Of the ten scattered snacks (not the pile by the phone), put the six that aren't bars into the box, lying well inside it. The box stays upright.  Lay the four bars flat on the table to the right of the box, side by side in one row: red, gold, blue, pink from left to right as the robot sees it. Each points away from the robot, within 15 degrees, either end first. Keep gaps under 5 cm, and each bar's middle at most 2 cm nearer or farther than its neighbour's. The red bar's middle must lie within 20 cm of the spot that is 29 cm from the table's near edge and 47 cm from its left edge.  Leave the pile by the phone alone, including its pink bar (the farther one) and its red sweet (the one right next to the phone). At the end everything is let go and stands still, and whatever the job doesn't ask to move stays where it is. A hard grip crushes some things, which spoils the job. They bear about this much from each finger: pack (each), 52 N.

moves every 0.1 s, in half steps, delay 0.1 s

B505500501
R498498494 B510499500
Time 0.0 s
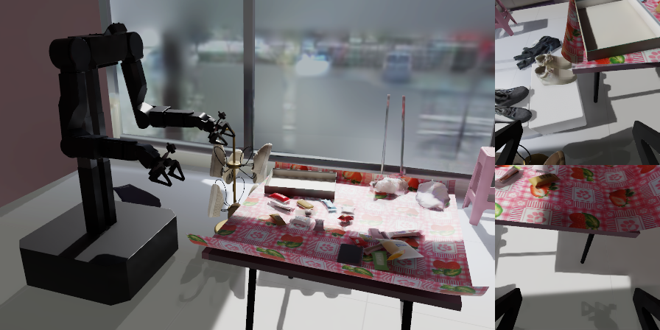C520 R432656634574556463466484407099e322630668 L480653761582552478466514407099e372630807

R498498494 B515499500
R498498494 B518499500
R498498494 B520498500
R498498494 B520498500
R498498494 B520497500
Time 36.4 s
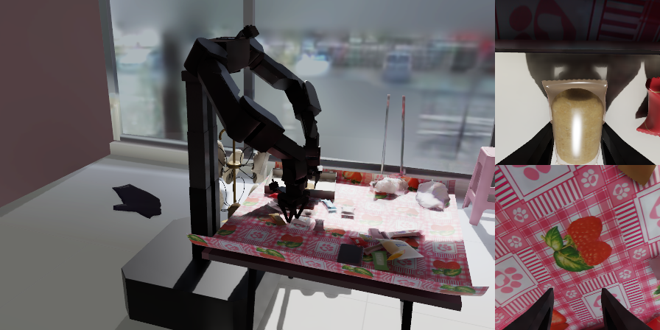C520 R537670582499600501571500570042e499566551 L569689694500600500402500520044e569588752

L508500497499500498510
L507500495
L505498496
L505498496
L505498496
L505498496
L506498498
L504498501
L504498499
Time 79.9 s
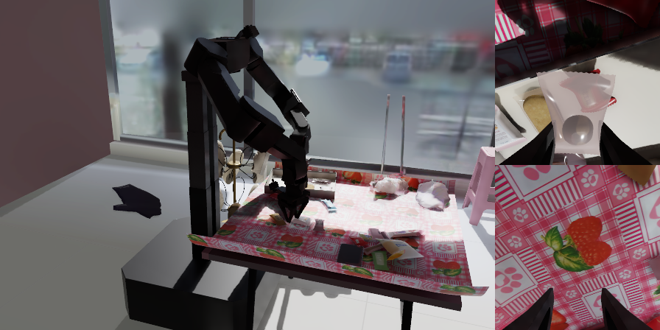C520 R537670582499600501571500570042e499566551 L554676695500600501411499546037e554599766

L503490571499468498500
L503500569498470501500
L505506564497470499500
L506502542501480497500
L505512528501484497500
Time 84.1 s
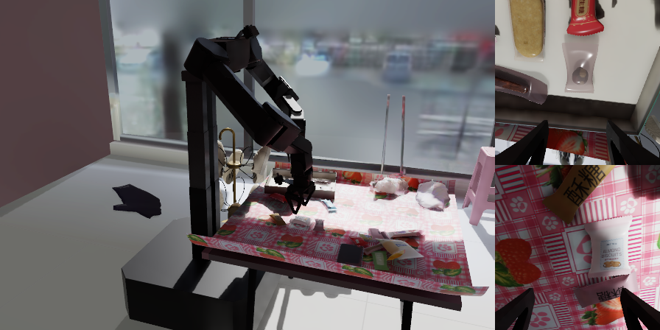C520 R548673610500600501552499586076e517574566 L554663717499600500400499509052e543586790

R506524534499490503500 L523466560
R506530534501488502500 L522478558
R507536527498486501500 L518486547
R500532519497490503500 L516490545
R496526512499490503500 L517494549
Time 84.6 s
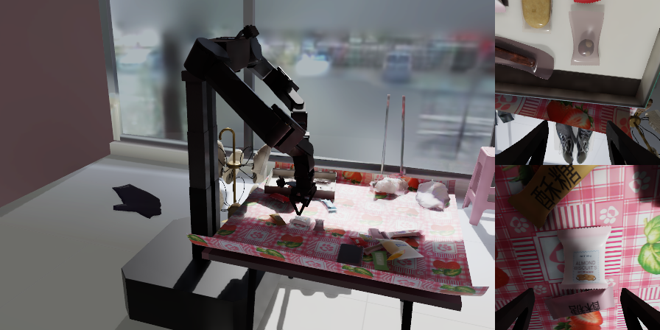C520 R550679617499600501543500590076e523577573 L559659729500600499401500510052e542576796

R497522503500492500500 L514498542
R496522501498494501500 L513498542
R498520505498492501500 L511498538
R494514508499494503500 L506498530
R495508504 L505500526
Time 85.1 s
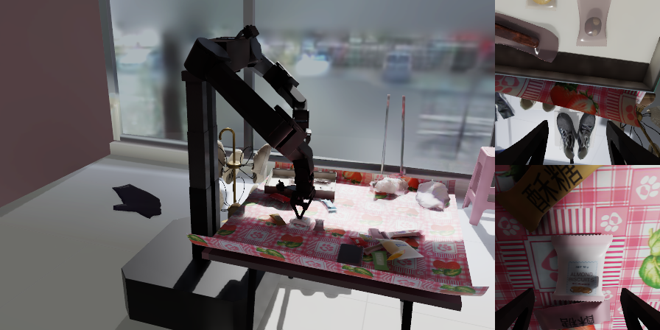C520 R550683617499600500538500593076e525578576 L561659734500600499400500509052e541571799

R497506503 L505498526
R497506503 L506498530
R496504506 L509498531
R496504506 L506500530
R496504506 L504498524
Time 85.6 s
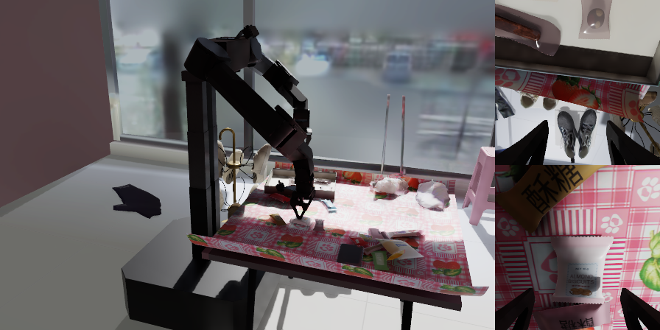C520 R550683618499600500538500593076e525579576 L562659737500600499400500510052e541570800

R496502501e493508498 L502498518
Re492506496 L501498515
L501498515
R504496499 L500498513
R504496499 L498498513
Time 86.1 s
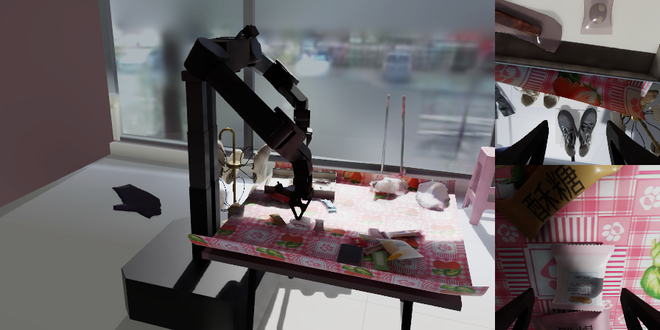C520 R549684618498600500536501593076e525580577 L563658738501600499400501509052e540569800

R504496501 L498500511
R504496499 L494502508
L495502504
L496502501
hold
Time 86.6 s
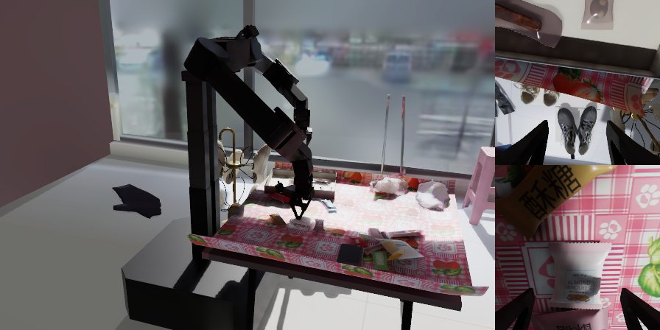C520 R550684618498600500537500593076e525580576 L563658739500600500400500509052e540568801

hold
R504510499500504500500
R508520497499508498500
R504520494499508498500
R494522502
R496520506
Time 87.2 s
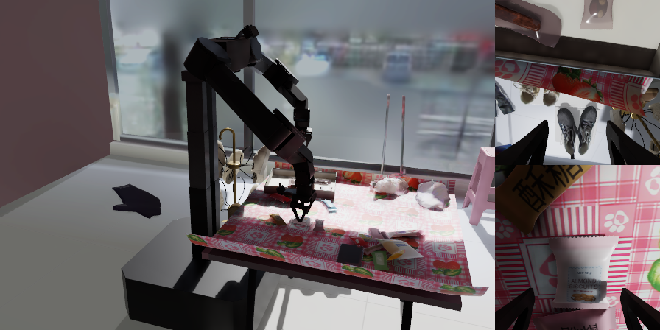C520 R551686617500600500540500591076e524582577 L562658739500600500400500509052e540568801

R497520503
R494520502
R494520502
R496516501
R496514501
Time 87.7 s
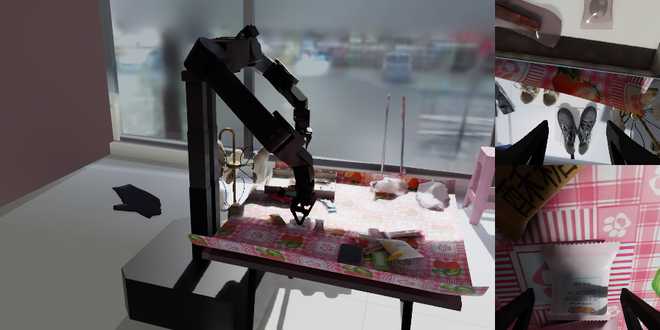C520 R551689617500600501541499591076e524583578 L562658739500600500400500509052e540568801

R494512502499498503495
R494512502499498503495
R495510504498498501492
R492508501498498501492
R492508503500498500492
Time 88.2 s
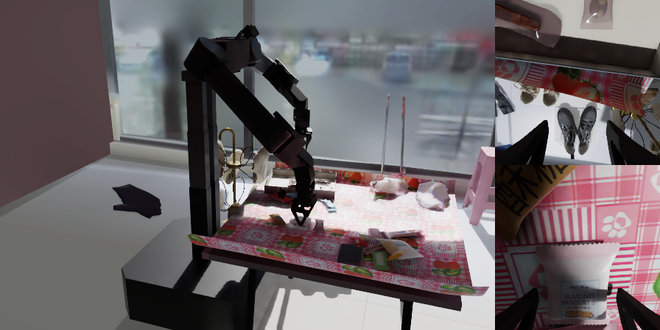C520 R552690617499600501541499591065e524584579 L562658739500600500400500509052e540568801

R494506500500498500492
R491506499499500503492
R493504498499500503492
R498502501500500500492
R499502503500500500492
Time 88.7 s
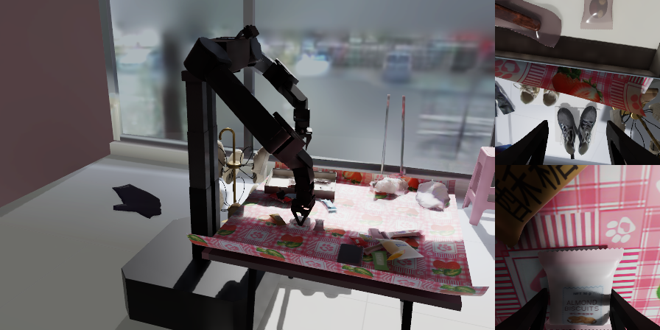C520 R551691617499600500541500591049e524584579 L562658739500600500400500509052e540568801

R499500503500500500492
R499500503500500500492
R499500503500500500492
R499500503500500500495
R499500503500500500495
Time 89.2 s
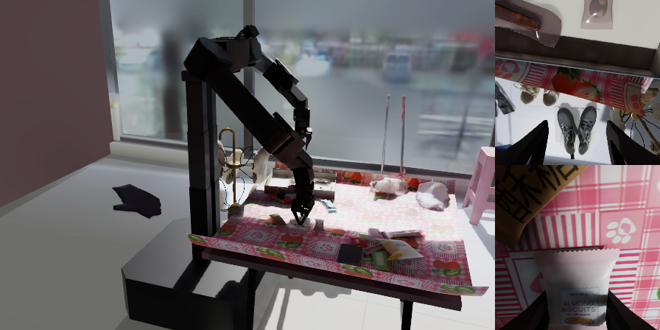C520 R551691617499600500541500591045e524585579 L562658739500600500400500509052e540568801

R499500503500500500506
hold
hold
hold
R501480502
R501462502
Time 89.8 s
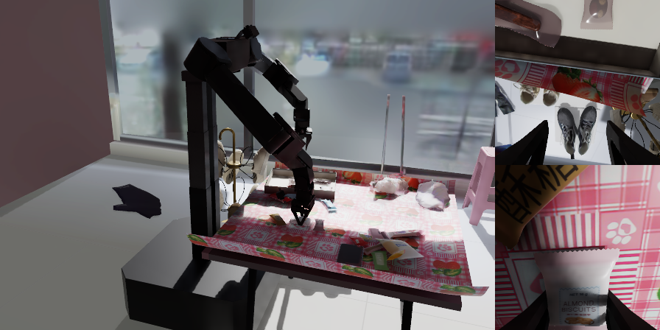C520 R550691617499600499541501591045e524584578 L562658739500600500400500509052e540568801

R503438503502508499500
R515420499503516497500
R515420524504528492500
R504428556504536494500
R490458588509530497500
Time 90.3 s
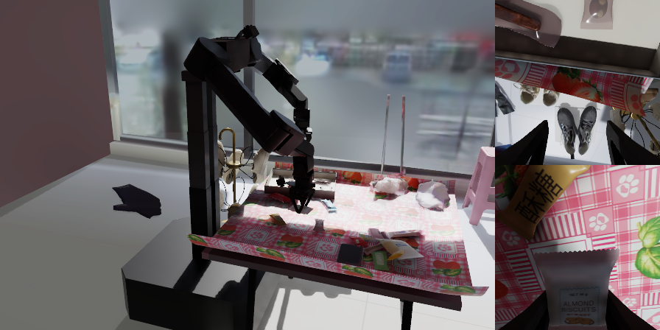C520 R550676622499600498558502581045e520586576 L562658739500600500400500509052e540568801

R483484593510524499500
R488490582510524499500
R496490573508526497500
R495492572506528500500e468566547
R492496575509526501500e473556552
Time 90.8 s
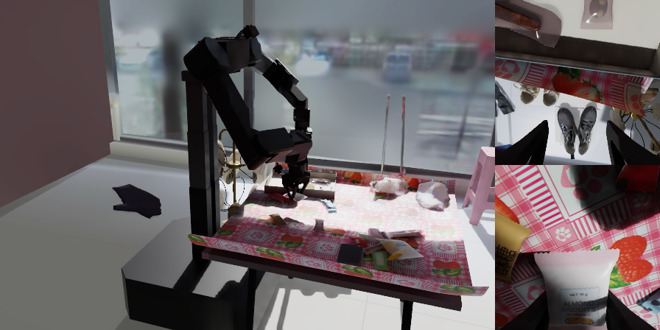C520 R544674644499600504575498566045e509605586 L562658739500600500400500509052e540568801

R502498554501524497500
R493498560505530502500
R486502570508528504500
R488502574508528504500e488526544
R493500564505528502500e511502519
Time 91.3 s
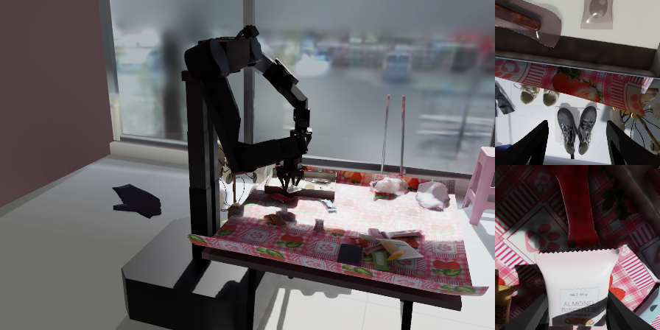C520 R541673664500599510589496546045e499620602 L562658740500600500400500509052e540568801

R498502537493518498500
R496498548498524501500
R484498575505524502500e501512540
R483500574507522502500e505506532
R490500556500518500500
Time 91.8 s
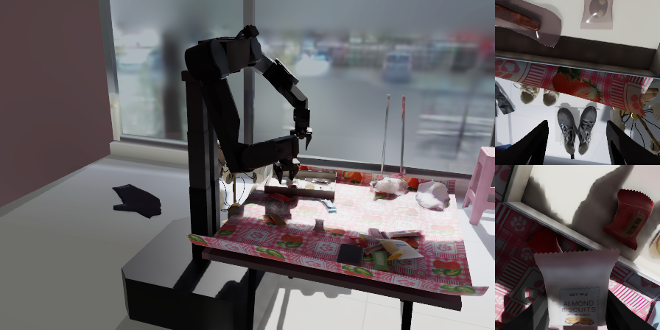C520 R538674678501600508596497527045e498624611 L562658740500600500400500509052e540568801

R493498560500524500500
R484500569503522503500
R486510564503526503500e495508542
R494518555501530502500e500504536
R492520539497518499500
